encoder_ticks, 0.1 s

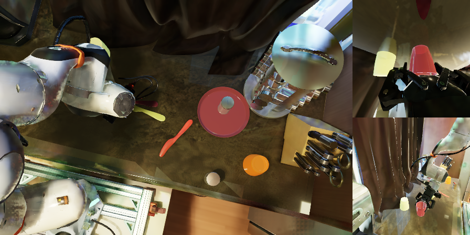R joints 26 4 -32 -158 88 136 -154, 389 79 54, 27 66 -71, -93 37 0, 88. Camera 146 -314 1024, 20 4 -98, 22 -98 0
2347,2091,1688,254,3050,3596,293,88

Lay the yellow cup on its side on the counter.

2341,2051,1680,240,3009,3605,327,88
